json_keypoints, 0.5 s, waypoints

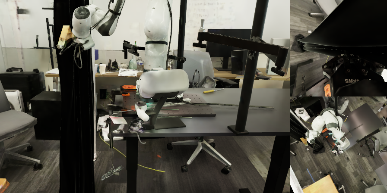R 433 -231 225, 28 -67 -69, -7 -73 68, 0. Camera 75 1127 435, -2 -95 -32, -100 2 0
{"arm": {"points": [399.5, -150.9, 307.5, 433.7, -224.0, 218.2, 432.2, -238.6, 231.8]}}

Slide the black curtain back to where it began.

{"arm": {"points": [396.8, -148.9, 307.2, 430.9, -221.9, 217.7, 429.4, -236.5, 231.3]}}
